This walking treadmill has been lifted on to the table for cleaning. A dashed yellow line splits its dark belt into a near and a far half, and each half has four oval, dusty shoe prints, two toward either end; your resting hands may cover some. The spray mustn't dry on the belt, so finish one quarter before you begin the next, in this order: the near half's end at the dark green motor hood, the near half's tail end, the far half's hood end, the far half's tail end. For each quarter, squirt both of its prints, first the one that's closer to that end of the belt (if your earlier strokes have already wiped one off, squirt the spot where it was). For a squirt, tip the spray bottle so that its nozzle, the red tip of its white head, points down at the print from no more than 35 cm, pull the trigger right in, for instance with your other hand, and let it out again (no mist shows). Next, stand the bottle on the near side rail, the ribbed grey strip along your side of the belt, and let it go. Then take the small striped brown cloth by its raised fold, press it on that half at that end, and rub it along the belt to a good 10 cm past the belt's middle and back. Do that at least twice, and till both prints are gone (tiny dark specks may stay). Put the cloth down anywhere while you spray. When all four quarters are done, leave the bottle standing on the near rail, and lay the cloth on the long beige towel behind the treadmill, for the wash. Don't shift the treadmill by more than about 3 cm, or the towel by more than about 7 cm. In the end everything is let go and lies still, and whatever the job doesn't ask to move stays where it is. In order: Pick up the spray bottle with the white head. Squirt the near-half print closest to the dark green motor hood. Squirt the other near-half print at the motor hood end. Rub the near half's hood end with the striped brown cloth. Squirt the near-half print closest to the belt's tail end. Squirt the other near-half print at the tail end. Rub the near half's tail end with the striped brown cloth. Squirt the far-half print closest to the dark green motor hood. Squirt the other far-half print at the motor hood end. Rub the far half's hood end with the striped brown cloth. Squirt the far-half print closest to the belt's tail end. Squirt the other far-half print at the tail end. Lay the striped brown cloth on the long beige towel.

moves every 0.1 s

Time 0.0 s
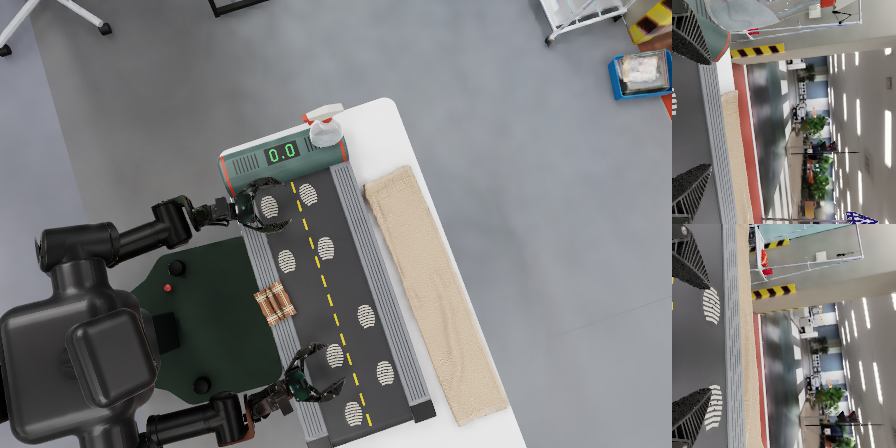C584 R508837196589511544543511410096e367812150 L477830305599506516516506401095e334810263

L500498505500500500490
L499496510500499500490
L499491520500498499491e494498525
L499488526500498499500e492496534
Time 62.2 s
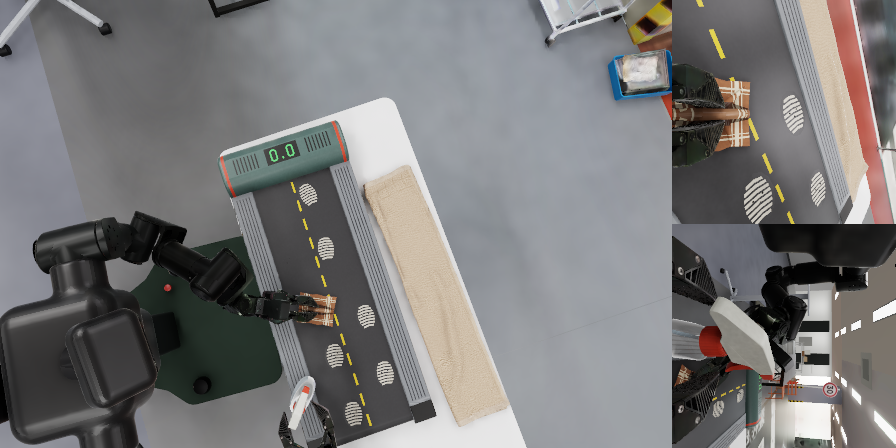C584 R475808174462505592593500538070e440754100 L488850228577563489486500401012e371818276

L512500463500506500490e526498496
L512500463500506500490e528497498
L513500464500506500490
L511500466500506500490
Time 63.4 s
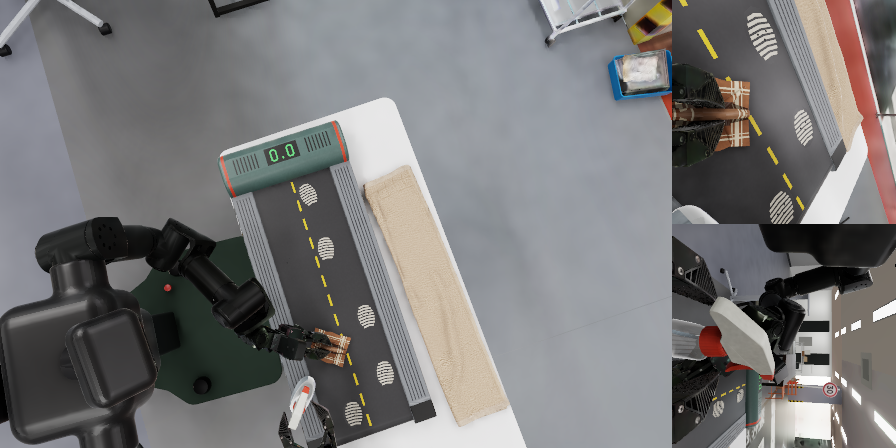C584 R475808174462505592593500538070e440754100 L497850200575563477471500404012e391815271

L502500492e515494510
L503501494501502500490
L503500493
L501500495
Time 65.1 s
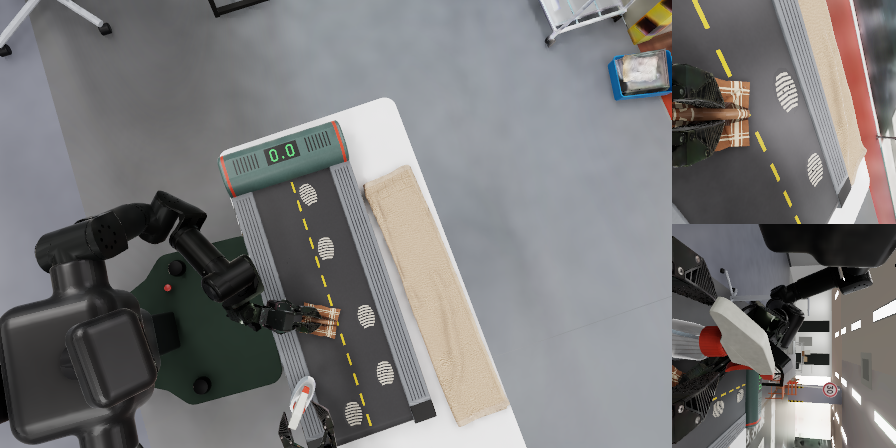C584 R475808174462505592593500538070e440754100 L490850221577563485482500402012e384813290

L488501537500494500490
L488501538501494500490
L487501537500494500490
L487501537500494500490
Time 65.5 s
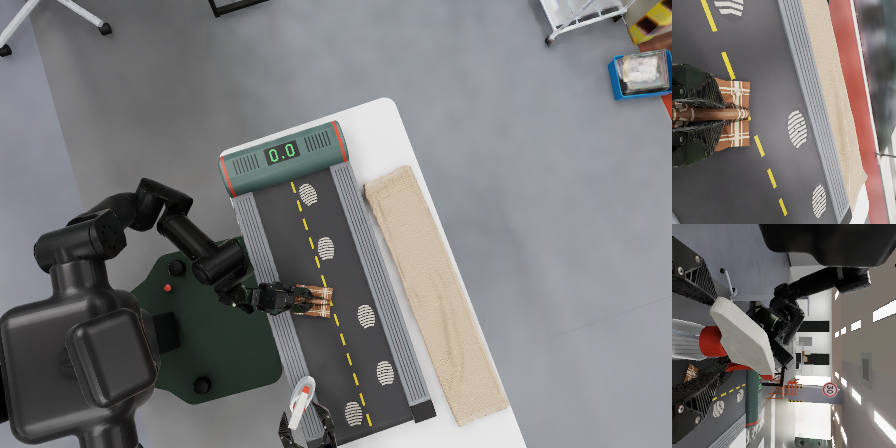C584 R475808174462505592593500538070e440754100 L485850236578562491489499401012e375811298

L487501537501494501490
L487501537501494501490
L488500538500494500490
L487501537500494500490e474492513
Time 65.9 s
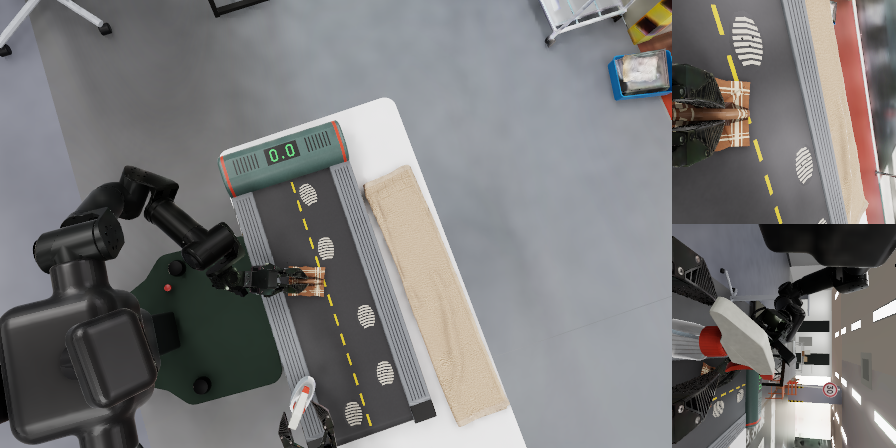C584 R475808174462505592593500538070e440754100 L481850248578563497496499400012e368808305

L486501537501494500490e474491511
L486501536500494500490
L485502536500495501490
L486501537501494501490
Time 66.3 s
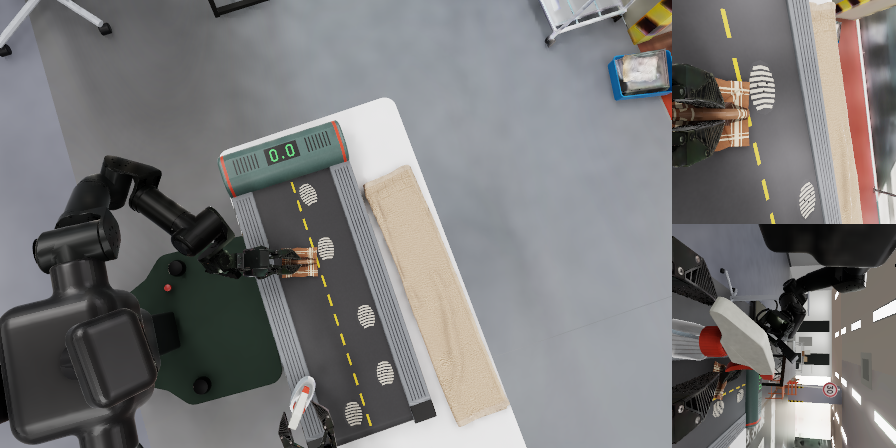C584 R475808174462505592593500538070e440754100 L476850262578563502503499400012e358804311

L487501537501494500490
L486501536500494500490
L485501537500494501490
L486501536501495501490
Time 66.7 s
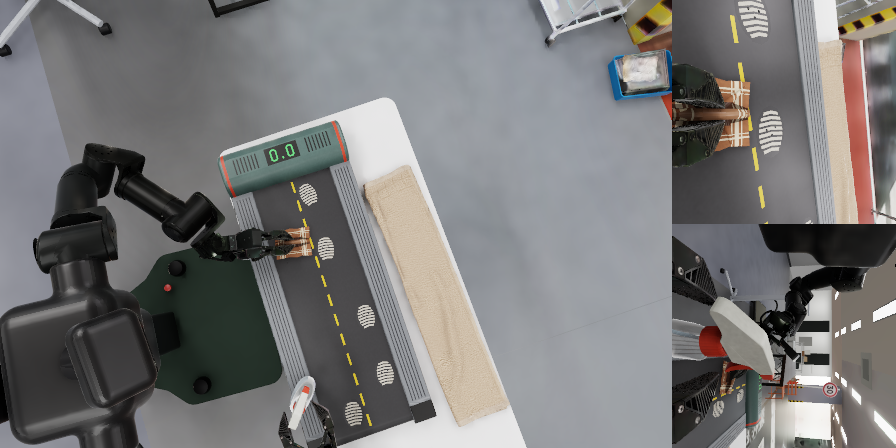C584 R475808174462505592593500538070e440754100 L471850279577563509512499401012e350796317

L486501536501495500490
L486501536500494500490e479483507
L485501535500494500490e480484505
L485501536500494500490
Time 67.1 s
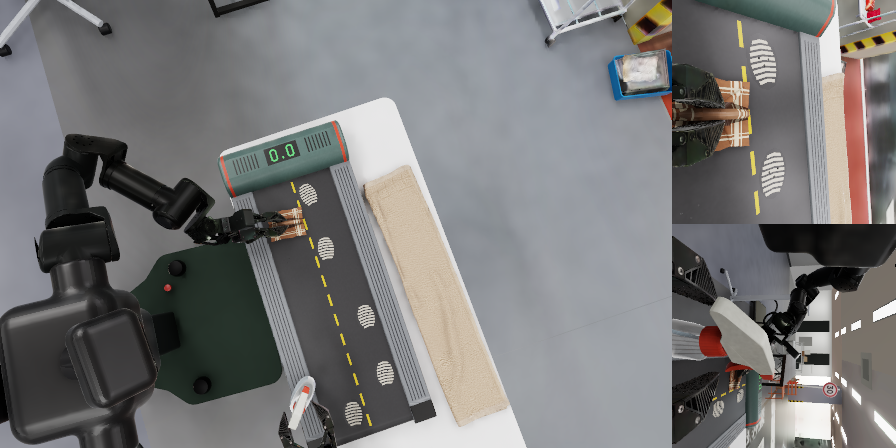C584 R475808174462505592593500538070e440754100 L466850293577562515520499402012e342789321

L485501536501495501490
L485501537501494501490
L488501529501495501490
L490501522500497501490
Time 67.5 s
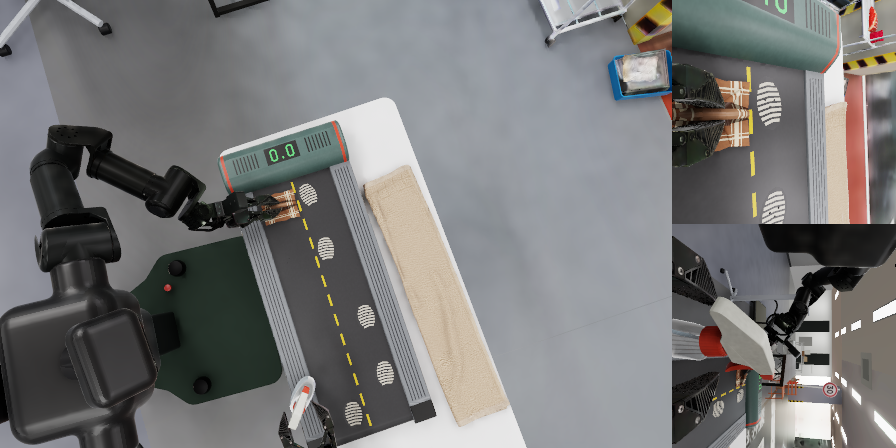C584 R475808174462505592593500538070e440754100 L461850304575563520525500403012e338782324

L498501505
L503501492501501500490e502509495
L509500475500504500490
L512500465499505500490
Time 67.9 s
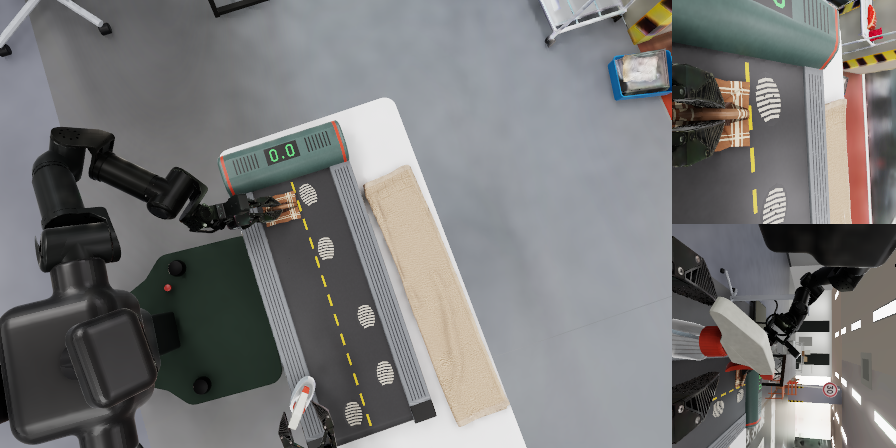C584 R475808174462505592593500538070e440754100 L462850303575563520525501403012e338784323

L513499461499505500490
L513499461499506500490
L514500460499506500490
L514500462499506499490
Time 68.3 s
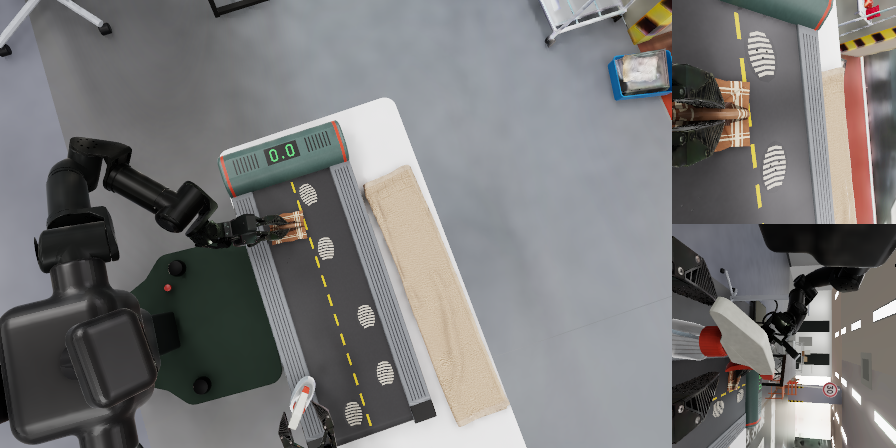C584 R475808174462505592593500538070e440754100 L468850287577563513516501401012e346793319

L513499461499506499490
L513500462499505500490
L513500462499505500490
L513500463499506500490
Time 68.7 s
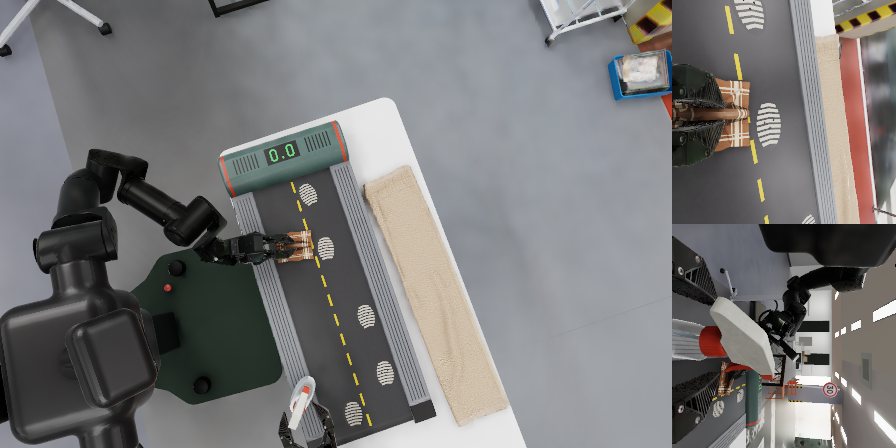C584 R475808174462505592593500538070e440754100 L473850273578562507509501400012e353801313

L513500462499506500490
L513500463499506500490
L512500462499506501490
L512500463500505501490e520517478
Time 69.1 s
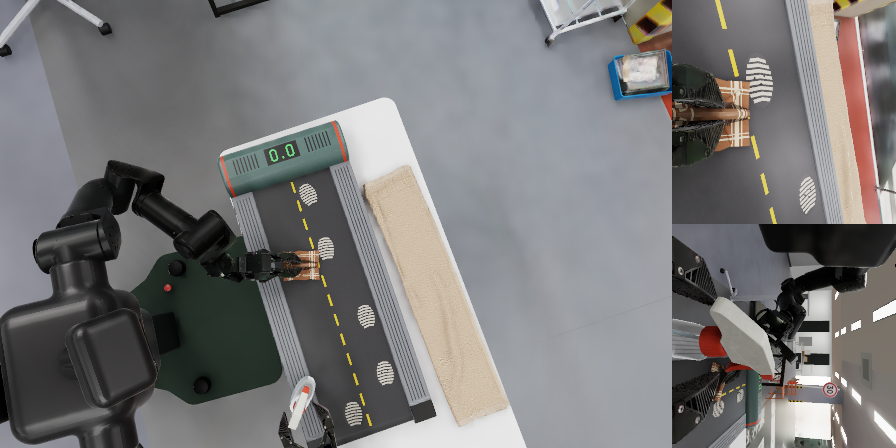C584 R475808174462505592593500538070e440754100 L478850258578563501501500400012e361807307

L513500462500505500490e519515477
L512500462499506500490
L512500464499506500490
L512500464500506500490
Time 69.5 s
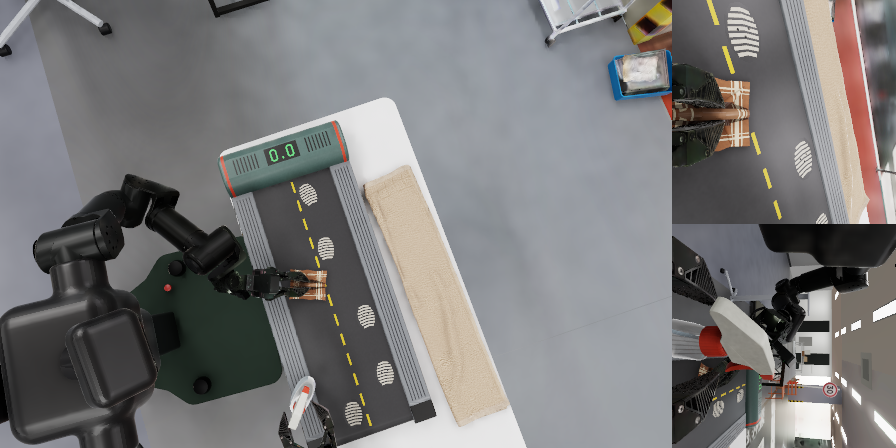C584 R475808174462505592593500538070e440754100 L482850246578563496495500400012e368811300

L512500462500506500490
L512500462500506500490
L512500464500505500490
L512500464500505500490
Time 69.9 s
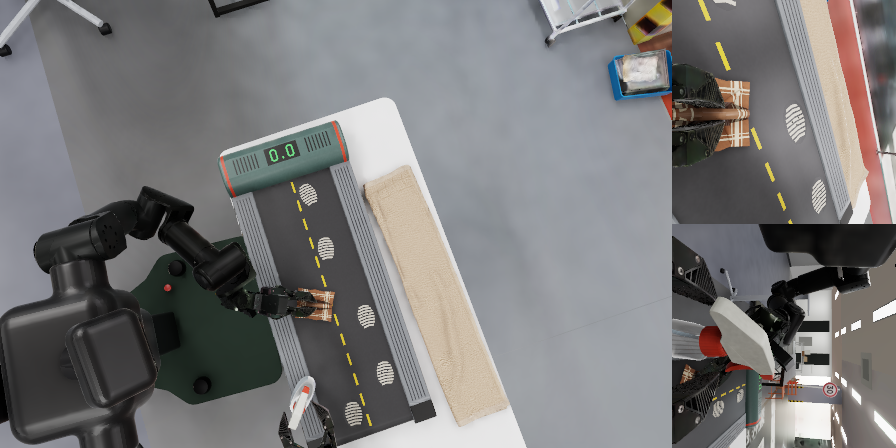C584 R475808174462505592593500538070e440754100 L488850229577563490486500401012e378814291

L512500464500506500490
L512500464500506500490
L512500464500506500490
L511500463500506500490
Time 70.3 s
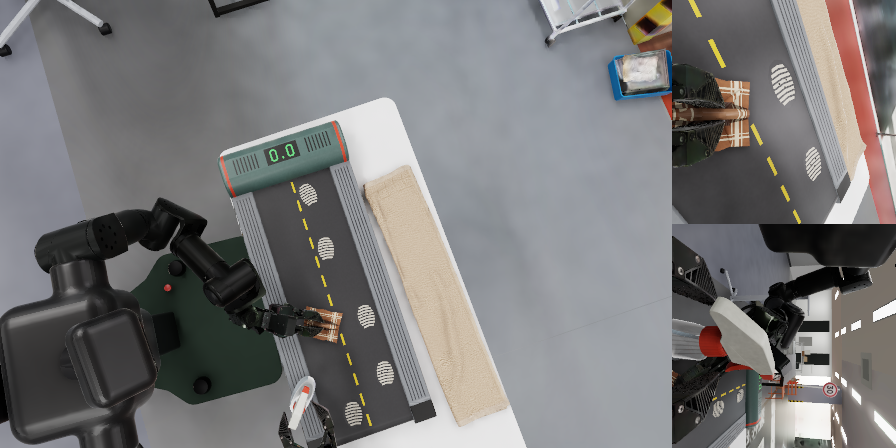C584 R475808174462505592593500538070e440754100 L493850215576562483479500402012e386814284

L510500467500505500490
L506500478500503501490
L505500483500503501490
L506500483e516495499
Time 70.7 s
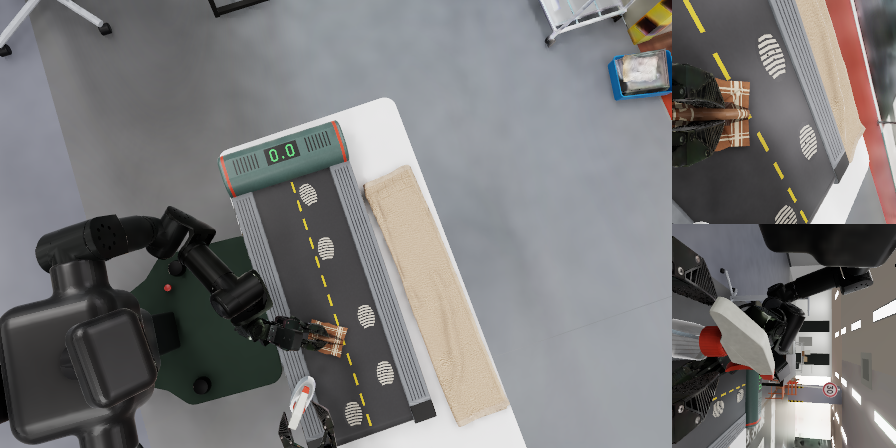C584 R475808174462505592593500538070e440754100 L495850207575563480474500403012e391814279

L505500483500503500490e516494500
L504500486500503499490
L503500488
L502500490500501500490
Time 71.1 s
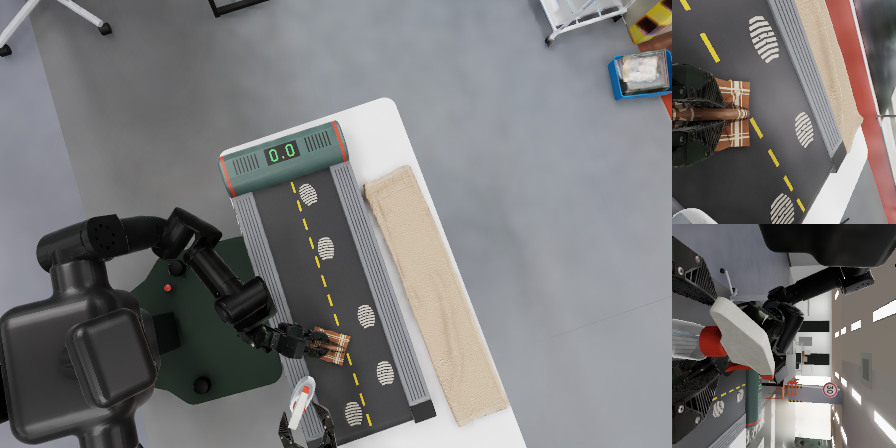C584 R475808174462505592593500538070e440754100 L497850201575563478472500404012e396812278

L502500491e512495503
L502500492500502500490e513493505
L503501493
L503500493
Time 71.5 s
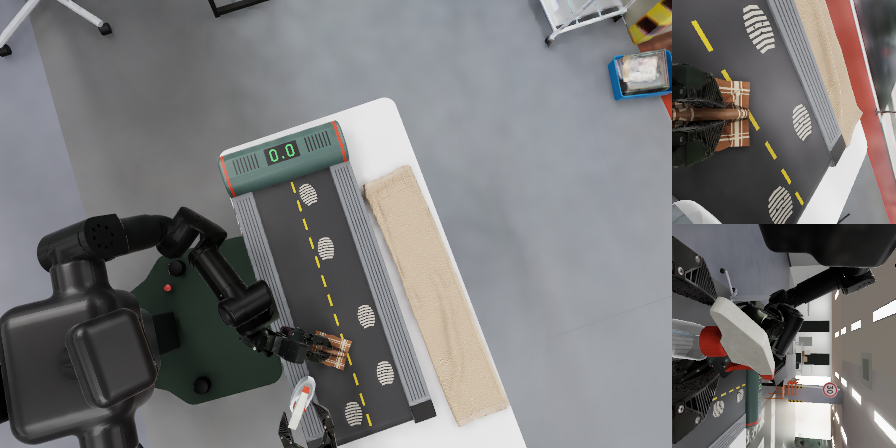C584 R475808174462505592593500538070e440754100 L498850198574563477470500405012e399811278

L501500495
L500500498e505497503
Le504497504
hold
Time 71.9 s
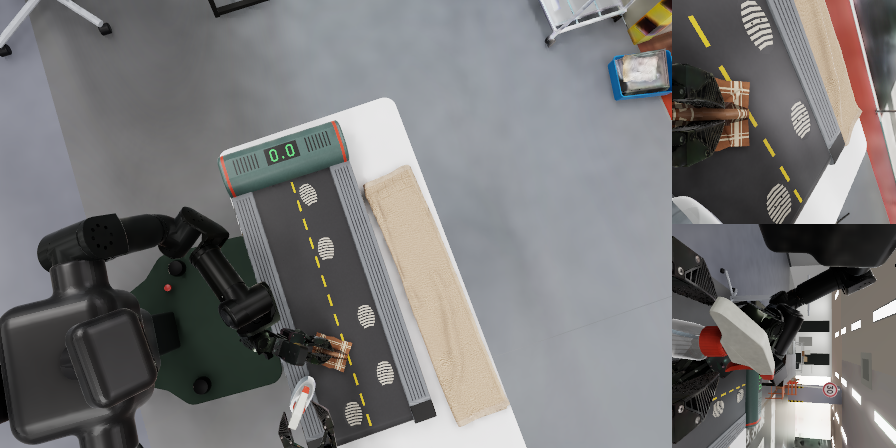C584 R475808174462505592593500538070e440754100 L498850197574562476470500405012e400810279

hold
hold
L495500514500498500490
L490501529500496500490
L489502537500495500490
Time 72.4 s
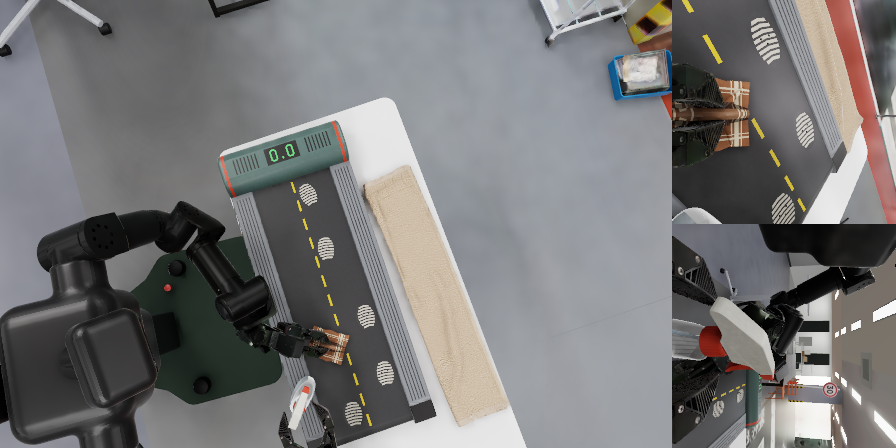C584 R475808174462505592593500538070e440754100 L496850204575562478473500404012e397811283

L489501537500494500490
L488501537500494501490
L488501537500494501490
L488501538501494500490
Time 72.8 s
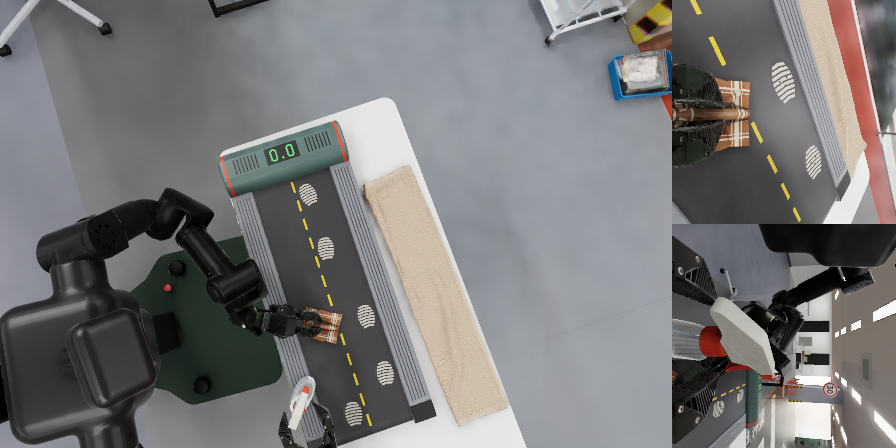C584 R475808174462505592593500538070e440754100 L492850216576563483479499402012e390811291

L488501537501494500490
L488501537500494500490
L488501537500494500490
L487501537500494500490
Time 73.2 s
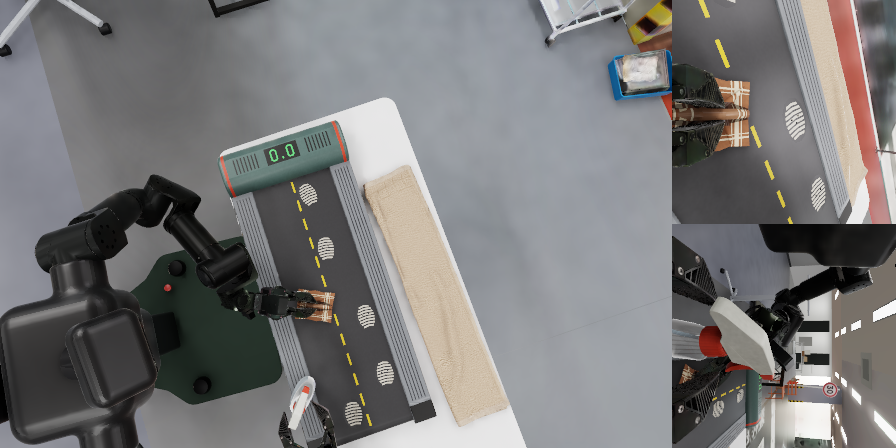C584 R475808174462505592593500538070e440754100 L487850232577562490488499401012e381809300

L487501537500495500490
L487501537501495501490
L487500537501494501490
L487500537500494500490
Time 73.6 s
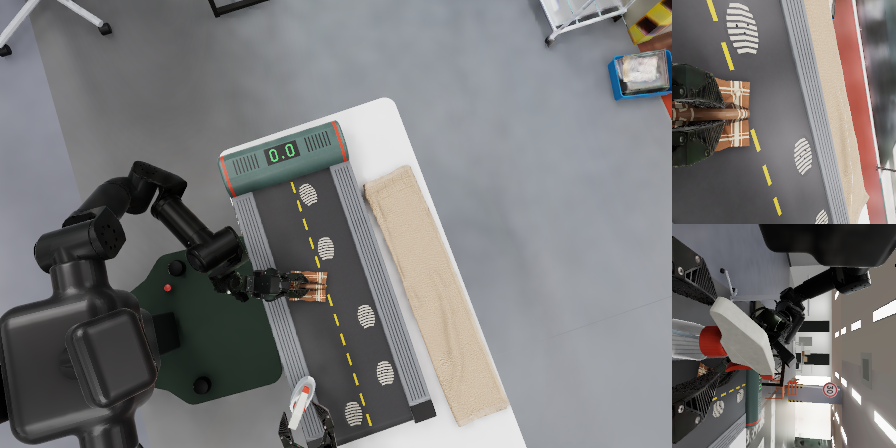C584 R475808174462505592593500538070e440754100 L482850247578563496495500400012e372806308

L487501537500494500490
L486501536501494500490
L486501535501494500490e476489513
L486501535500495500490e476487513
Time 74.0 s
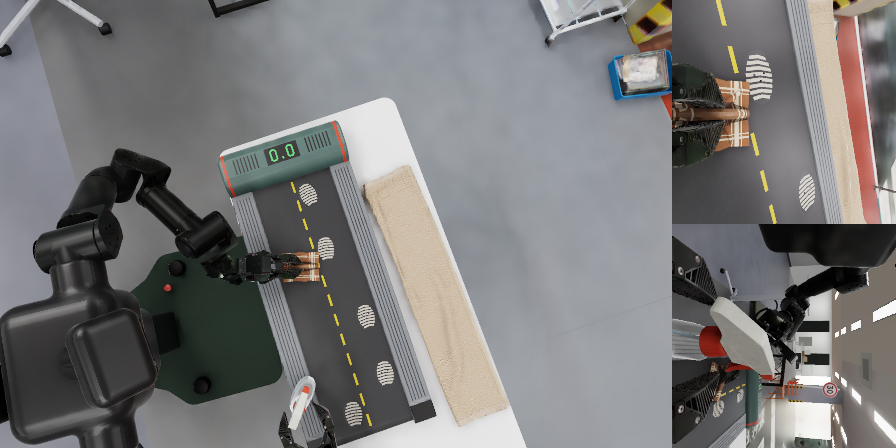C584 R475808174462505592593500538070e440754100 L477850261578562502503500400012e364801315

L486501536500495500490
L486501537501494501490
L486501536500494501490
L486500536500494500490
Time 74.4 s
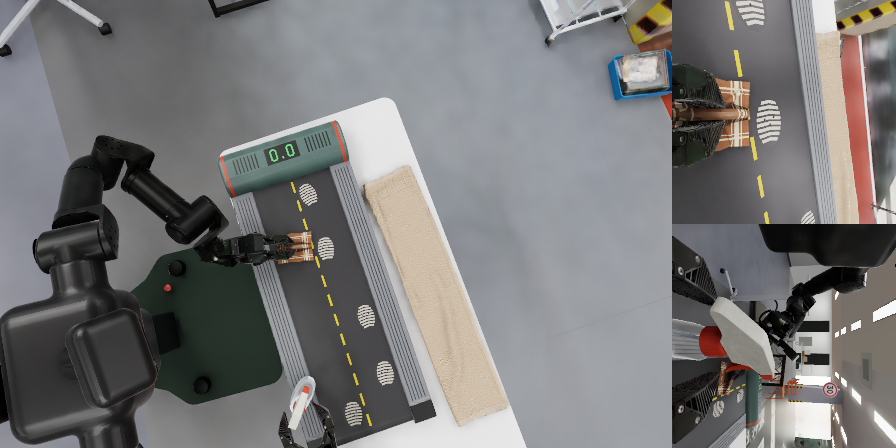C584 R475808174462505592593500538070e440754100 L473850274578563507509499400012e357794321

L486501536501495500490
L486501535500495501490
L486501535500494501490
L486501535501494500490e485479510
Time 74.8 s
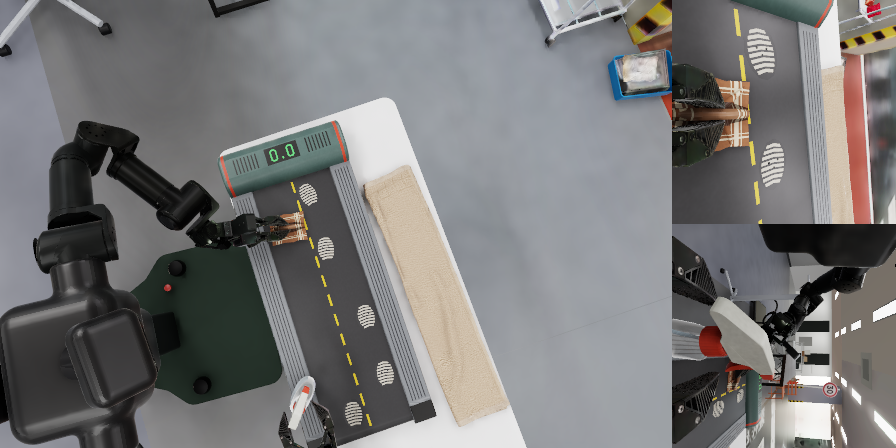C584 R475808174462505592593500538070e440754100 L467850290577563514518500402012e350783328

L485501534500495500490
L485501535500495501490
L485502536501494501490
L488501528501496500490
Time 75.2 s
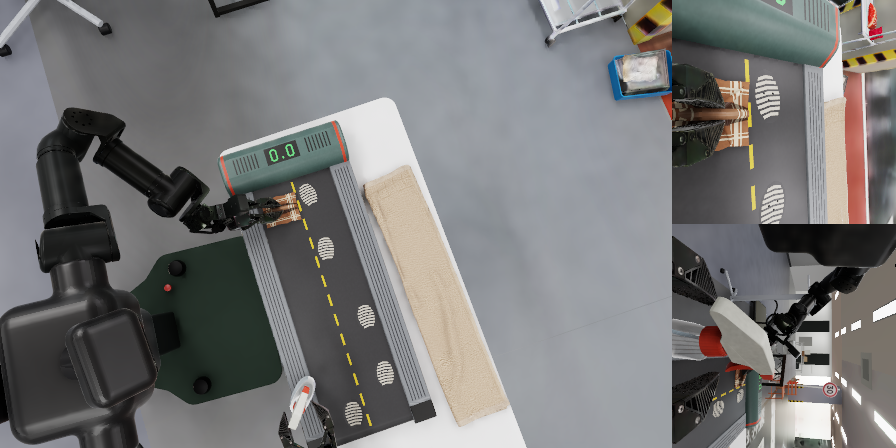C584 R475808174462505592593500538070e440754100 L462850303576562519525500403012e347773333

L490502520500497501490
L495495511e499487505
L498489504
L503483492
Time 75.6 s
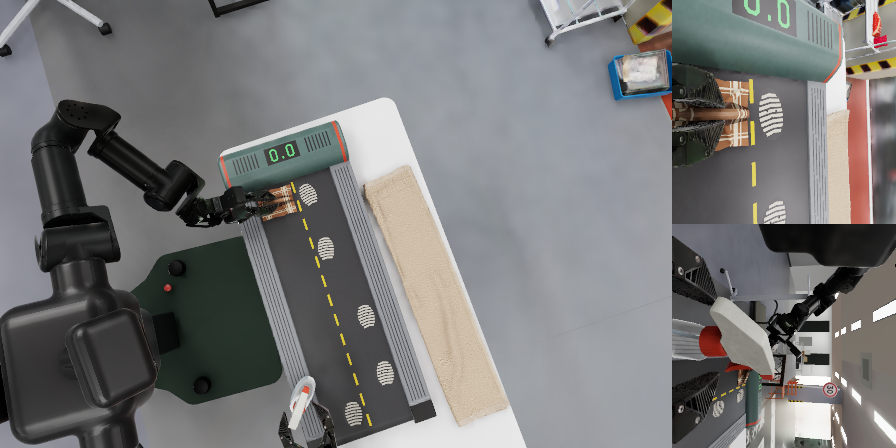C584 R475808174462505592593500538070e440754100 L459849307574564521527501404012e347768335

L509478482500501498490
L514483471500502497490
L515491465
L515494466
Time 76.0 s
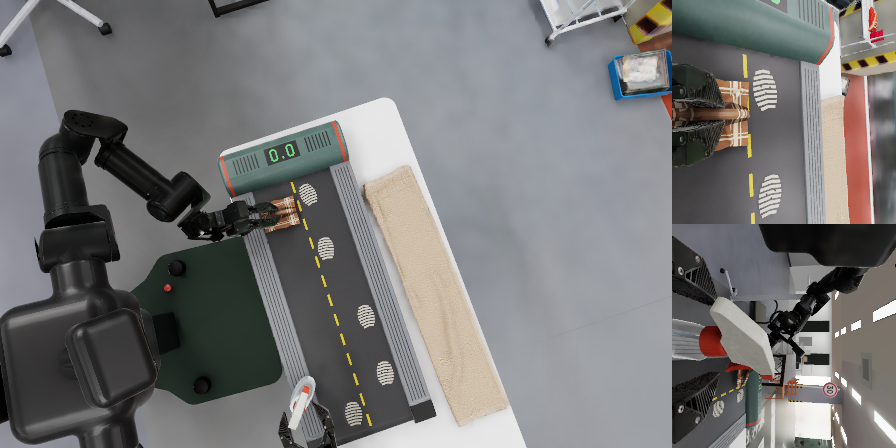C584 R475808174462505592593500538070e440754100 L462846297574564521526501403012e348778331

L516492467499501498490
L516494465
L516493466499502498490
L516494466498502498490
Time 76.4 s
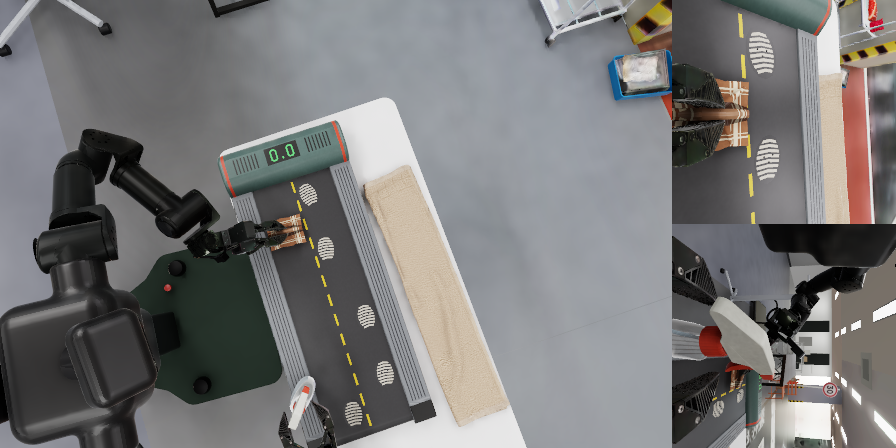C584 R475808174462505592593500538070e440754100 L467845283575564519524501403012e352791323

L516495467
L515495467
L515495467500501498490
L516495466500502498490
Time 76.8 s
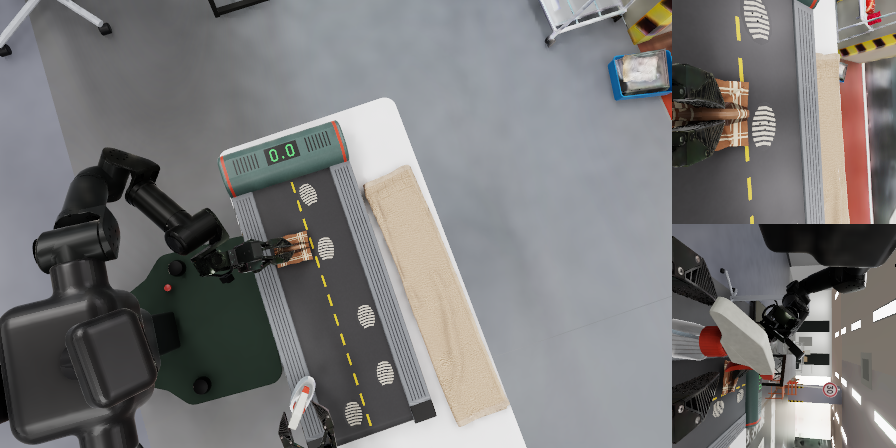C584 R475808174462505592593500538070e440754100 L472845270575563518523501403012e359802313

L514496467
L514495468e516521471
L515496466499501499490e517521467
L514496467
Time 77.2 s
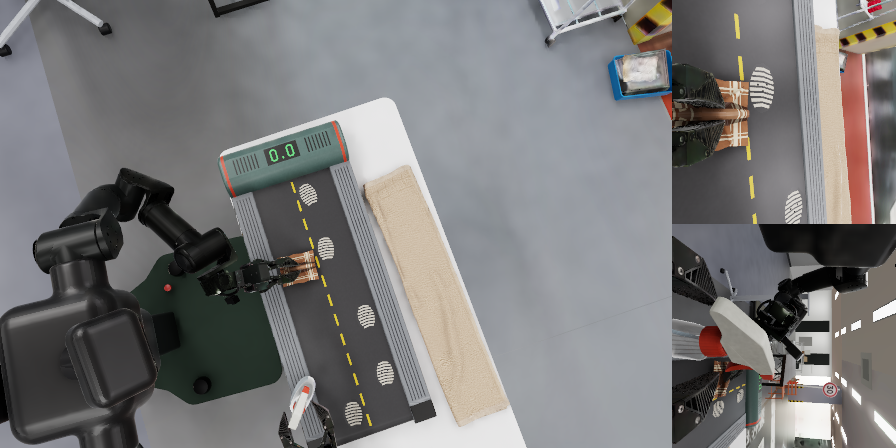C584 R475808174462505592593500538070e440754100 L476846257575564516521500402012e365810302

L514495470
L513496471500501499490
L511496474
L509496482e507508479
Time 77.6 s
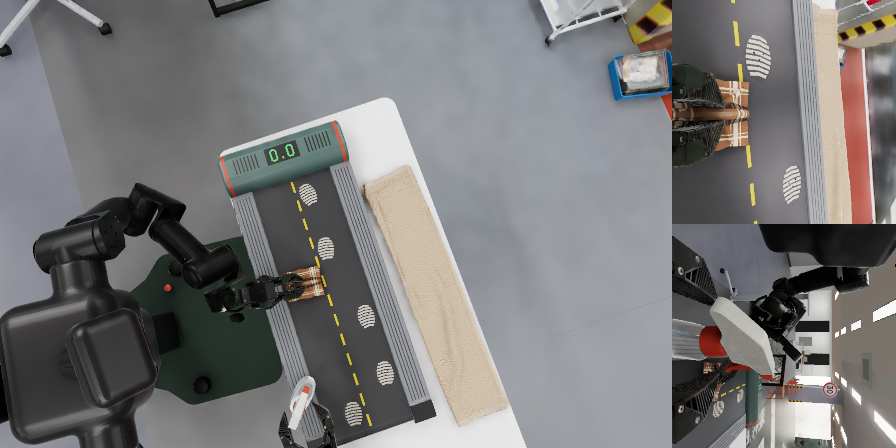C584 R475808174462505592593500538070e440754100 L479846247575564516520501402012e371813294

L508498485e503507481
L506501488
L505502491499501499490
L505500492
